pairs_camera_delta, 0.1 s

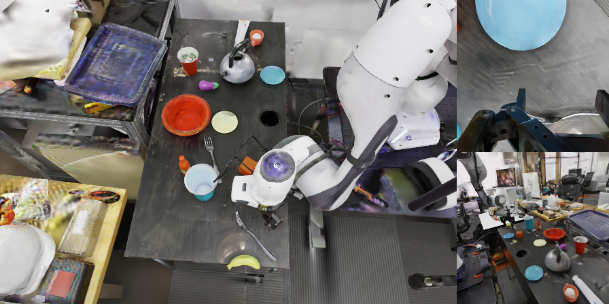R 93 184 898, -1 45 89, 60 72 -35, 75. Camera 943, -1 -45 -90

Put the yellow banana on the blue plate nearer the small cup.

position x=-31 y=+65 z=-40 rotation rx=+0.5 ry=+11.7 rz=+20.1 grip=-13
